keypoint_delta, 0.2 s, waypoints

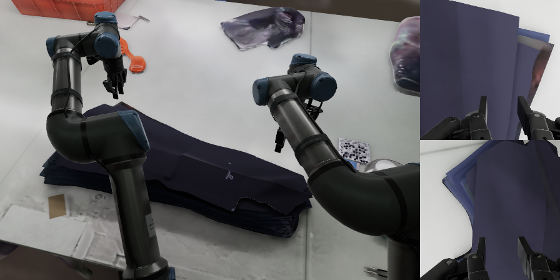R 246 841 630, -13 90 -41, -42 -42 -80, 37. L -381 850 912, -6 98 -19, 31 20 93, 35. Camera 1007, 0 79 62, 100 0 0

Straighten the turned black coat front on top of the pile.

R488437462511504536513525538 L488444463503501510500502501
